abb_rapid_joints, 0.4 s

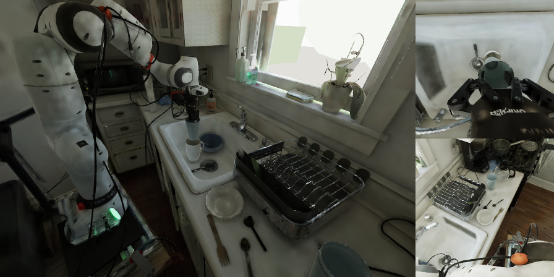R joints 7 4 2 -125 -1 130 28, 539 87 105, 1 -1 -100, 30 96 -1, 55. Camera -3 -599 553, 58 60 -54, 72 -70 0
MoveAbsJ [7.2,4.5,2.0,-124.9,-0.5,130.2,27.7], vmax, fine, tool0;
g_MoveTo 55.1;

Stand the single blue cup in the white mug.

MoveAbsJ [7.4,5.5,2.3,-124.1,-0.1,130.0,27.9], vmax, fine, tool0;
g_MoveTo 84.2;
